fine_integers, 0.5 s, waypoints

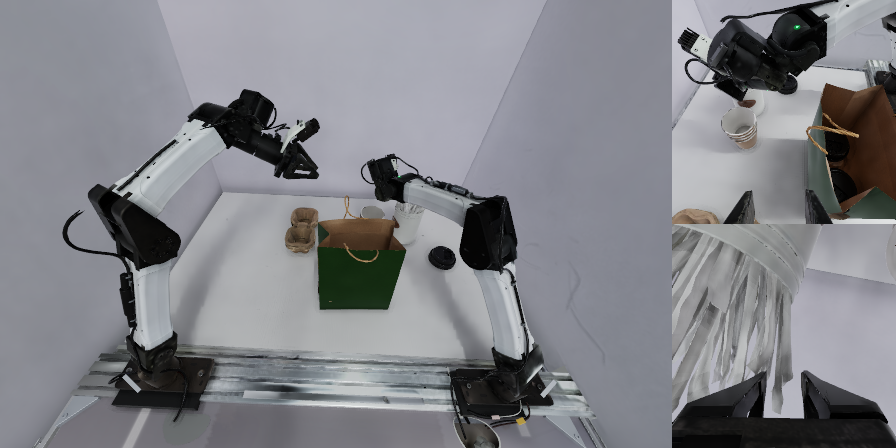R 559 -199 214, 81 -39 -44, 26 90 -34, 25. L 365 74 380, 11 -85 -51, -99 -14 1, 30. Camera -177 12 696, 74 0 -67, 3 -100 3
55858,-19892,21421,692,20632,-5278,2534,36511,7350,37972,17220,-14840,9677,3043

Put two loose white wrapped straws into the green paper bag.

55962,-19770,21450,684,20631,-5215,2346,36464,7348,37993,17239,-14827,9702,2956
